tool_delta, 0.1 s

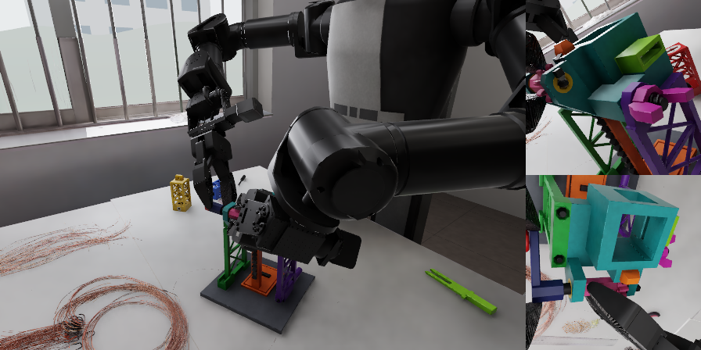R -87 301 553, 17 72 -67, -42 -57 -71, 67. L -48 285 504, -33 41 85, -31 80 -51, 18. Camera 479, 0 38 93, 100 -1 0

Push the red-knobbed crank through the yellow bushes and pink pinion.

R504501503500499500486 L498500501500500500487
